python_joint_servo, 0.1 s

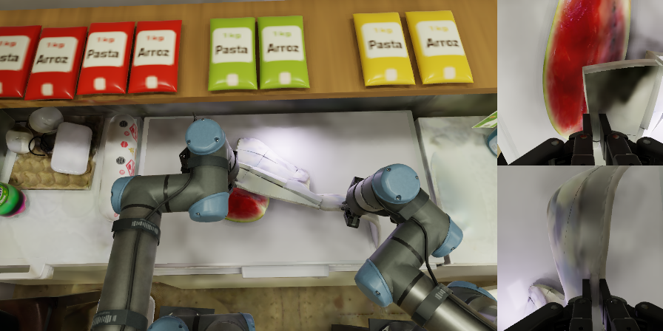R joints -43 -71 -128 -62 88 145, 357 -131 188, 13 8 -99, -98 16 -12, 9. L joints -85 -77 -120 -71 84 -77, 405 180 206, 5 -11 -99, 99 -14 7, 9. Camera 78 93 1122, 38 5 -92, 6 -100 -3
right.servo_j([-0.752, -1.239, -2.240, -1.089, 1.529, 2.534])
right.gripper.move(0.009)
left.servo_j([-1.478, -1.347, -2.090, -1.240, 1.465, -1.341])
left.gripper.move(0.009)

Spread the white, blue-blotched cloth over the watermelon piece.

right.servo_j([-0.722, -1.266, -2.223, -1.078, 1.524, 2.565])
right.gripper.move(0.000)
left.servo_j([-1.434, -1.341, -2.095, -1.248, 1.463, -1.297])
left.gripper.move(0.000)
